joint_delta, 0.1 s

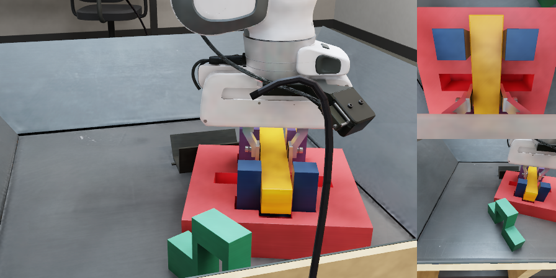R joints -11 42 2 -93 -2 135 -34, 683 -120 77, 1 0 -100, -95 32 0, 37. Camera 430 -727 390, 23 89 -39, 97 -25 0

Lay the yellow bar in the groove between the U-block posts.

R501503498500498504501463
